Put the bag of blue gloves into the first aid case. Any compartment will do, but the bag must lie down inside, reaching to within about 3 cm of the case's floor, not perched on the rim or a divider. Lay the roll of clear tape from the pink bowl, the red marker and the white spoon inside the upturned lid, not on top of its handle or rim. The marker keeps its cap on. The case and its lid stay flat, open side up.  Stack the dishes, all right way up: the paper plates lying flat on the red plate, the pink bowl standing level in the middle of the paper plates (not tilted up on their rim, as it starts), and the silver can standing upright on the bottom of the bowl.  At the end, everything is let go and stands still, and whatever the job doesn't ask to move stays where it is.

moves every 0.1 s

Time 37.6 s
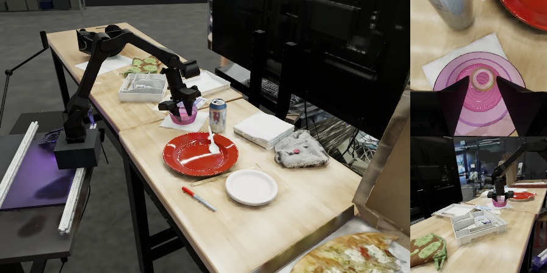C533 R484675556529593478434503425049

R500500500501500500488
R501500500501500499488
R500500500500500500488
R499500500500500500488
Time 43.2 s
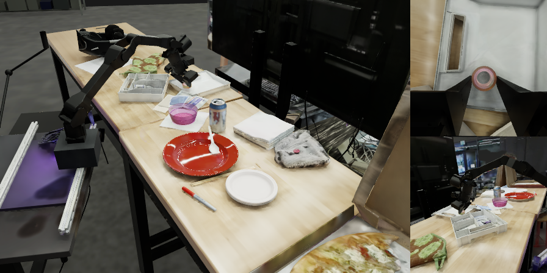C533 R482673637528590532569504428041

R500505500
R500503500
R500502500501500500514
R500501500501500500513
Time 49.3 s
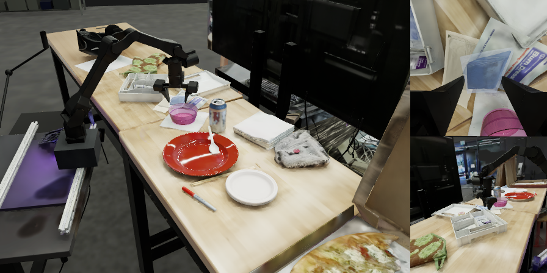C533 R474675595497599514599505490064

R499500500500500500492
R500500500500500500492
R500500500500499500492
R501499500500500500495
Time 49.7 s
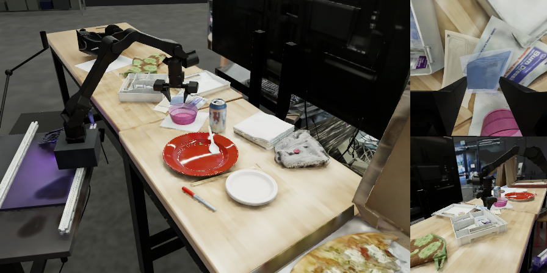C533 R474675595496599513599505490056

R500500500500500500492
R500500501500500500495
R500500499500500500495
R500494500500500500506
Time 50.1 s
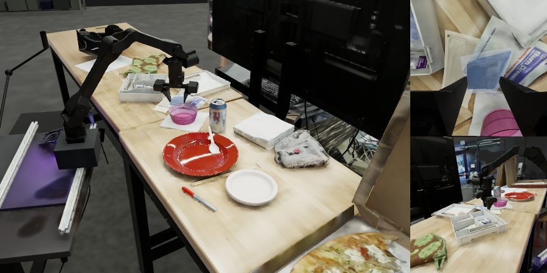C533 R473675595496599513599505490055

R500489499
R500490501
R500490500
R500488500
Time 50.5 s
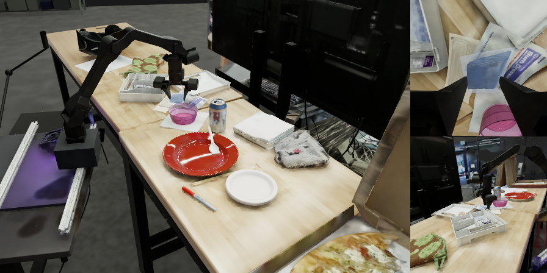C533 R473671595496599513599506490055

R500484500
R500484500
R500486500
R500487499
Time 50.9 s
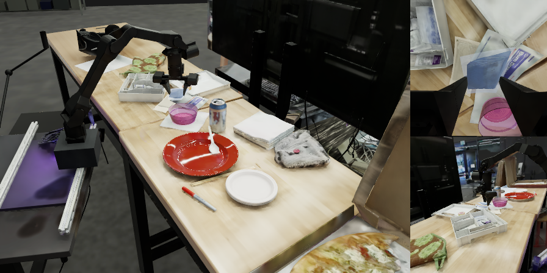C533 R473665595496599513599505490055

R501485500
R500484501
R501483500
R501486500
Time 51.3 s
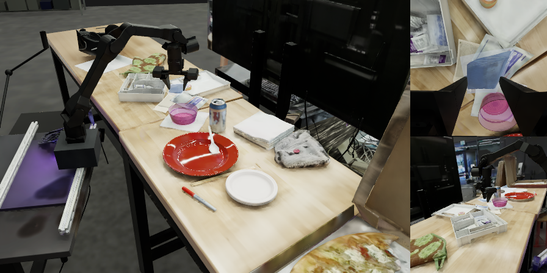C533 R473659595496599513599505490055

R501493500
R500498500
hold
hold
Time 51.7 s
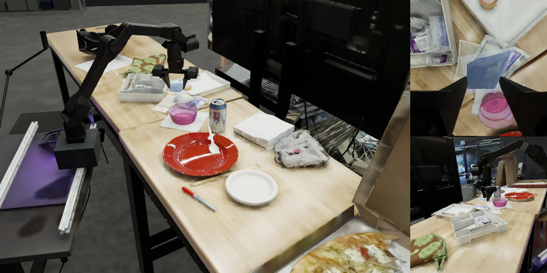C533 R473659595496599513599505490055

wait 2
R491500509
R465499532503499500500
R434498552506499500500
R414499557507499501500
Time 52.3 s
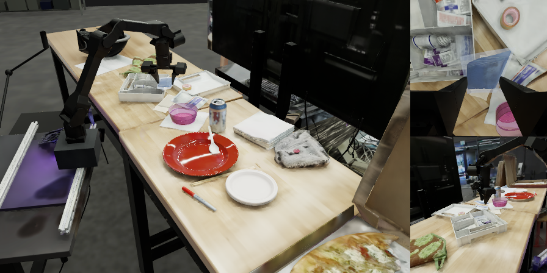C533 R456658609496598518600505492055

R416501544506499502500
R441501526504499502500
R475500509
R495500501
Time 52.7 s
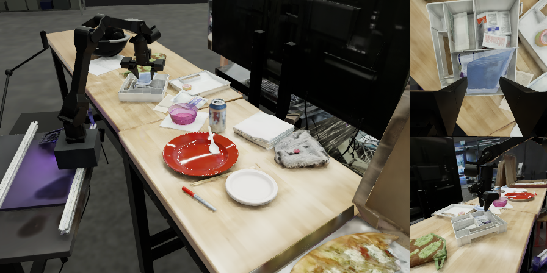C533 R436658619495597522599507493055

hold
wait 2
R499506500
R498512499501501501500
R499512499
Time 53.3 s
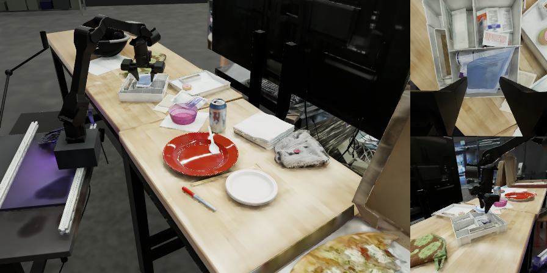C533 R436661618494597523599507492055

R500512500
R500513500
R500515500
R500515500
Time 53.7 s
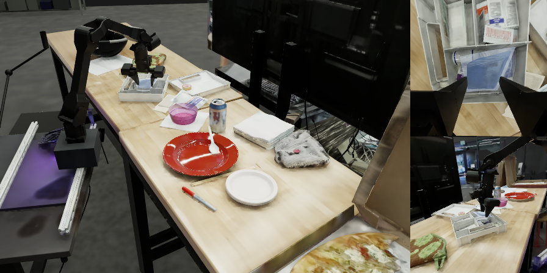C533 R436666618494597523599508492055

R501513500
R500512501
R500512501
R500509500
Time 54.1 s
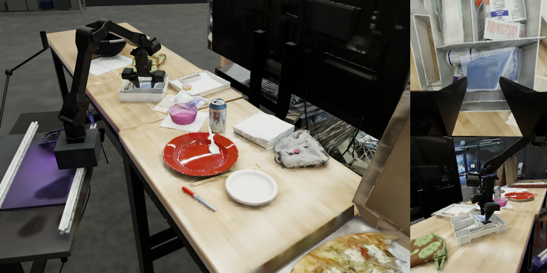C533 R436671618494597523599508492055

R501504501
R500502501500500501514
R500500501500500501513
R500499500500500500508
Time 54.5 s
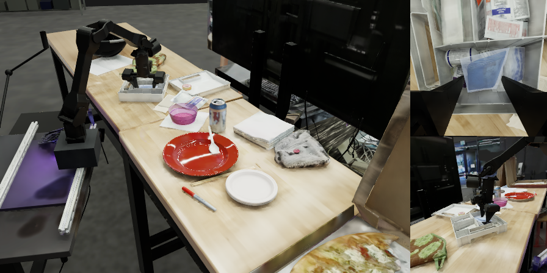C533 R436672618494597523599508492069

hold
hold
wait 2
R500496500
R500491500
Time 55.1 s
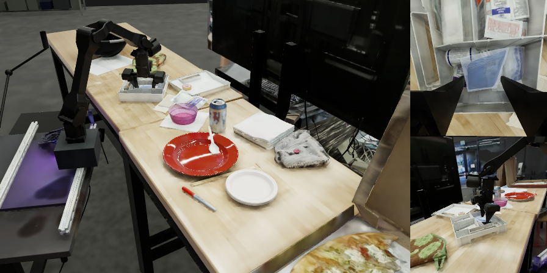C533 R436671618494597523599508492067

R500486501
R500485500
R500485500
R500486500
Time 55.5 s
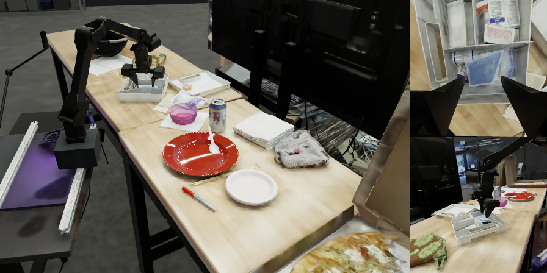C533 R436665618494597523599508492067

R501486500500500500495
R500486500500500500495
R501484500500500500492
R500490500501500500492
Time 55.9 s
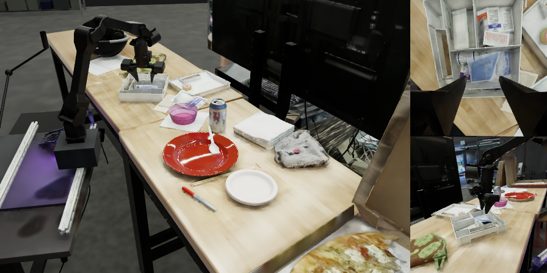C533 R436660618494597523599508492055

R500496500501500500492
R500500500500500500492
R500501500500500500492
R500500500500500500494
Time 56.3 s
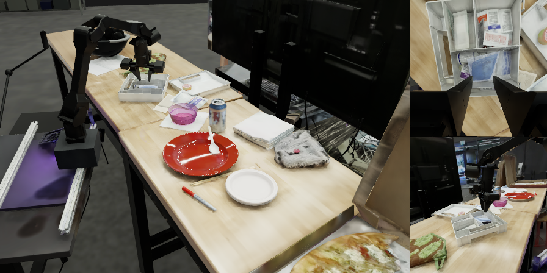C533 R436659618494597523599508492040

hold
hold
hold
hold
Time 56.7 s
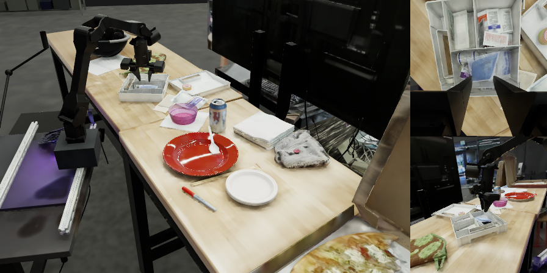C533 R436659618494597523599508492039

hold
R502500499500501500500
R507498495500506500500
R513497488499512500500
R519496482499518500500
R524495476499523500500
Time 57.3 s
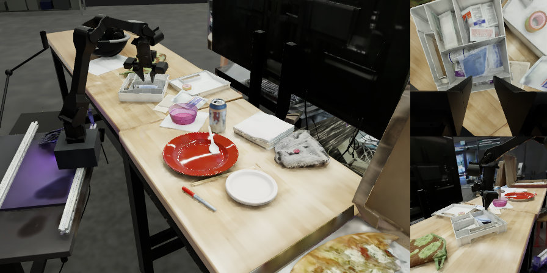C533 R442658613498597523596508474039

R527495471499528501500
R529493466499532501500
R530493461499535501500
R530493457500538500500
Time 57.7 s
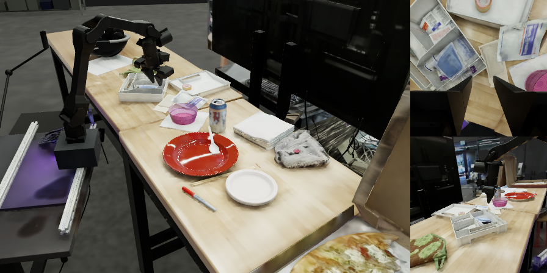C533 R454655598508597521575508434039

R529492454500539500500
R526492451501540500500
R523492450501540499500
R520493450501540499500
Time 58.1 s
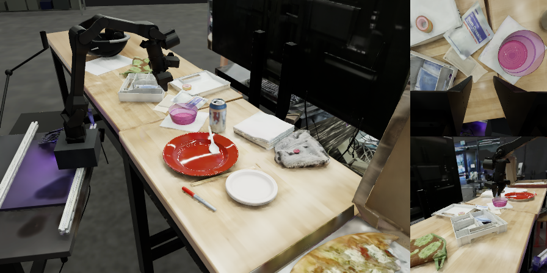C533 R465652578519597514528508404039

R517492451502539499500
R513493453502537498500
R510494456502534498500
R507495461502530498500
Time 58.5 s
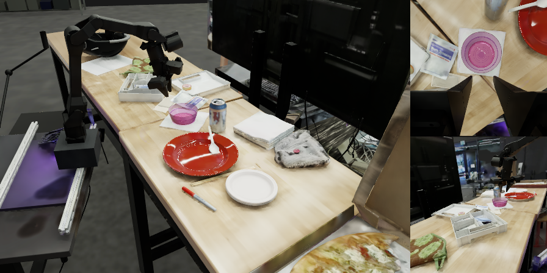C533 R469649559527596505479511403039

R504495467501526498500
R502496472501521499500
R501497480501515499500
R500499488501509499500
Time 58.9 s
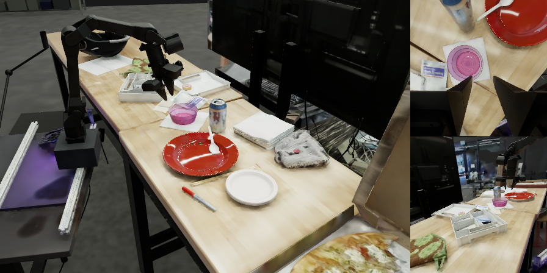C533 R470647549529596498454512412039

R500500496500503499500
hold
hold
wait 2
R505501498500504500500
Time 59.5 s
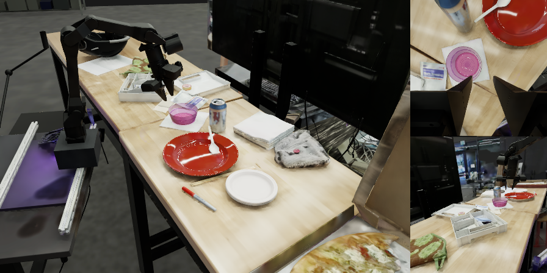C533 R470647548530595498453513413039

R523503490501513499500
R543508479502524498500
R559513466502533496500
R565520455502538495500
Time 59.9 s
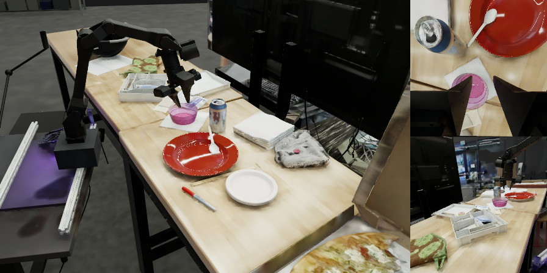C533 R488652538531594489426516435039

R563526448503539494500
R554528447502536494500
R541525454502529495500
R524516470501518496500
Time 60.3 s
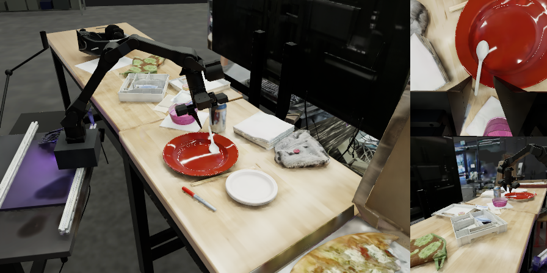C533 R506662519530593477406524475039

R510506487500507498500
R502501498
hold
hold
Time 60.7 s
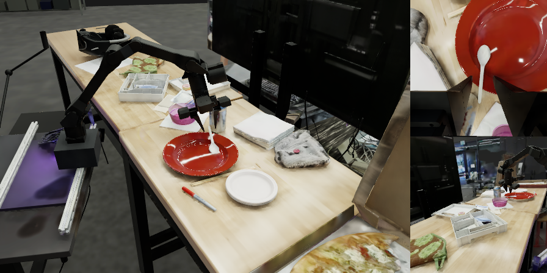C533 R507663517530592475406525478039

hold
hold
R501506499500500500484
R503512497500500500484
R504514497500500500494
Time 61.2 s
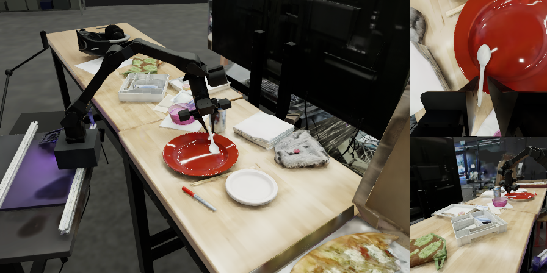C533 R508666516530592475406525478021

R504514496500500500506
R504514497
R503513497
R503510497
